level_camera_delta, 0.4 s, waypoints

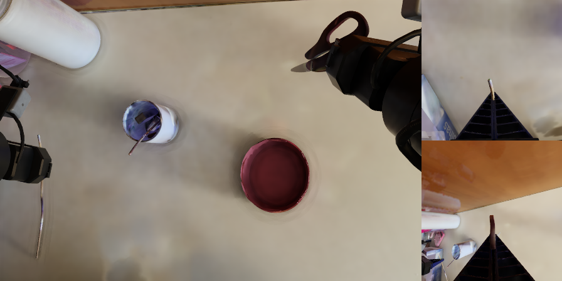R 3 624 161, -43 69 58, 83 56 -5, 6. L -484 788 29, 0 100 2, 98 0 -20, 3. Camera 861, -24 97 8, 97 24 0

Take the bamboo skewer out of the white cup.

R500500500500500500494 L503531512499500500497
